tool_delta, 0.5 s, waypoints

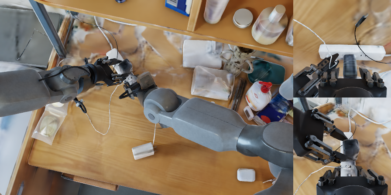R -57 1288 438, -34 79 51, 84 1 54, 35. L -75 1261 469, 57 71 41, -58 0 81, 54. Camera 1332, 0 96 28, 100 0 0

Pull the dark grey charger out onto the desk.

R501501500500500500465 L498502504500500500461
